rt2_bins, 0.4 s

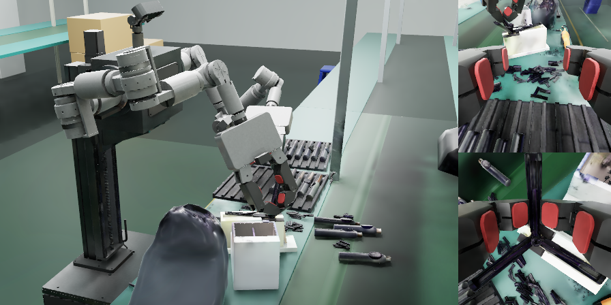R 592 -275 142, 44 -6 -89, -58 -78 -24, 3. L 427 23 169, 8 -91 -41, -100 -5 -8, 106. Camera 935 -1681 852, -32 88 -34, 94 34 0

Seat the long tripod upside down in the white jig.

0 130 127 125 125 123 127 255 128 128 128 128 128 128 0
